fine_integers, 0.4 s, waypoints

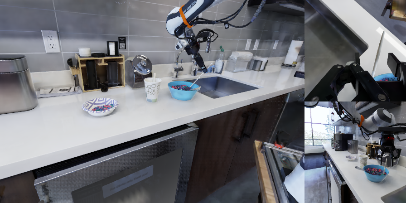R 406 -412 152, -59 -11 -80, -20 98 1, 50. Camera 299 479 325, 39 -83 -40, -90 -44 4
40590,-41158,15199,2486,-24845,721,5015

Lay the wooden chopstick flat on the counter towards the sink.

40997,-40497,13377,2297,-25243,767,267
